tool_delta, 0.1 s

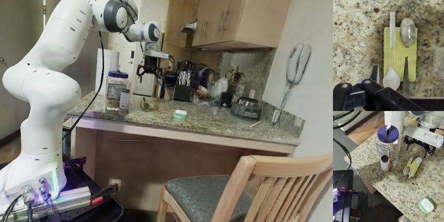R -76 189 1183, 6 98 -21, -97 1 -24, 87. Camera 319, 4 27 96, 99 -16 0

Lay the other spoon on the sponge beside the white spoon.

R499505500499499500500
